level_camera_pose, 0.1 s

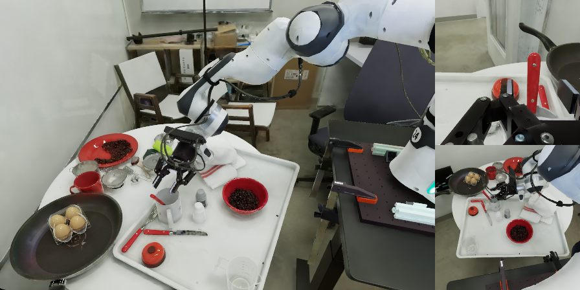R -168 578 554, -40 29 -87, -91 -2 41, 53. Camera 731, 0 59 80, 100 0 0
R458644389460529413409498541053

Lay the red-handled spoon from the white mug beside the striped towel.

R456648386464530412408500538054
